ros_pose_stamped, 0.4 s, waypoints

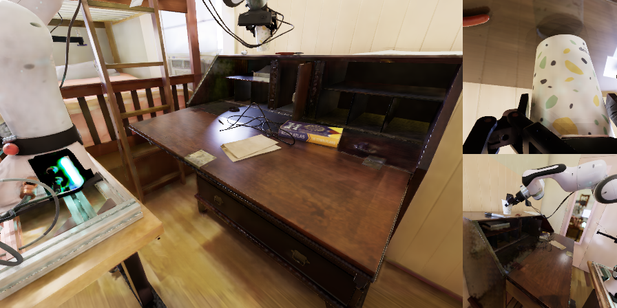R 898 -17 336, 71 25 -66, -32 95 1, 77. Camera -32 -633 276, 65 59 -47, 66 -75 -2
pose: {position: {x: 0.8977, y: -0.0167, z: 0.3362}, orientation: {x: -0.145, y: 0.900, z: 0.072, w: 0.404}}
gripper: {position: 0.0773}

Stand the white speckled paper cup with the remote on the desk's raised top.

pose: {position: {x: 0.9086, y: -0.0173, z: 0.3242}, orientation: {x: -0.150, y: 0.893, z: 0.082, w: 0.415}}
gripper: {position: 0.0781}
